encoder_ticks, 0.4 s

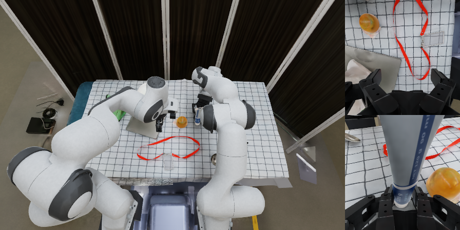R joints 4 53 -3 -77 17 82 146, 522 -162 59, -73 24 -64, 27 96 5, 30. L joints -30 -21 1 -146 1 125 17, 366 55 264, 0 0 -100, -100 0 0, 85. Camera -116 -35 1184, 50 3 -86, 6 -100 0
2097,2647,2016,1167,2244,2979,3708,30,1712,1812,2064,390,2056,3470,2236,85

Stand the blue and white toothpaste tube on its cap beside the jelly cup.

2098,2651,2012,1174,2247,2976,3707,0,1712,1812,2064,390,2056,3470,2236,85
